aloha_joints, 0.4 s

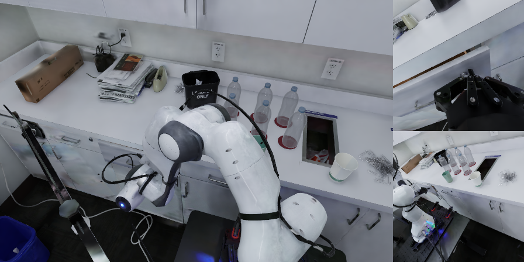R joints 55 51 15 -111 -103 112 -1, 380 487 -89, 89 -6 -45, -25 -90 -36, 0. Camera -299 130 893, 69 19 -70, 27 -96 0
[0.966, 0.896, 0.260, -1.939, -1.804, 1.948, -0.010, 0.00]

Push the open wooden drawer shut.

[0.927, 0.917, 0.212, -1.887, -1.872, 2.004, -0.067, 0.00]
